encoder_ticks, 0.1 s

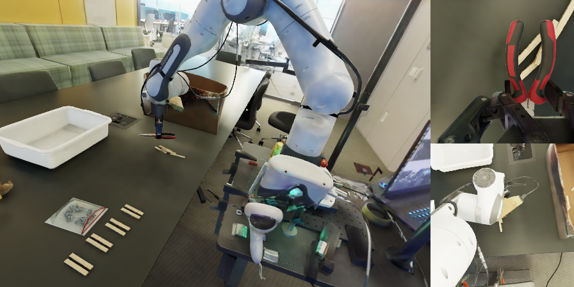R joints -5 45 -3 -107 3 152 -46, 609 -85 78, -3 1 -100, -59 81 3, 45. Camera 89 662 599, 25 -82 -51, -91 -38 16
1990,2556,2012,827,2083,3774,1524,45

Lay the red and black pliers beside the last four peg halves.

1986,2526,1979,754,2130,3833,1616,4
